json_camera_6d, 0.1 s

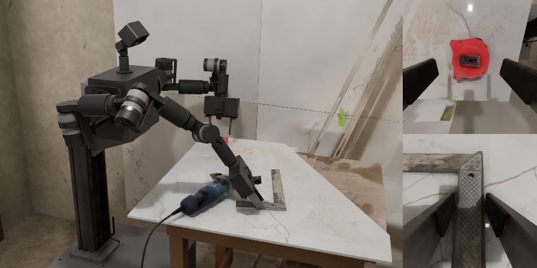R 200 235 1617, 56 79 25, -7 35 -94, 40. L 87 -14 2163, -6 99 16, -96 -10 26, 86. Camera 806, 0 -94 -34
{"right": {"position": [0.200, 0.235, 1.617], "rotation": [0.826, -0.506, -0.248, -0.069, 0.346, -0.936], "gripper": 0.040}, "left": {"position": [0.087, -0.014, 2.163], "rotation": [-0.272, 0.140, -0.952, -0.961, -0.096, 0.261], "gripper": 0.086}}

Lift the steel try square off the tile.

{"right": {"position": [0.200, 0.236, 1.616], "rotation": [0.827, -0.504, -0.247, -0.069, 0.346, -0.936], "gripper": 0.019}, "left": {"position": [0.087, -0.014, 2.163], "rotation": [-0.272, 0.140, -0.952, -0.961, -0.096, 0.261], "gripper": 0.082}}
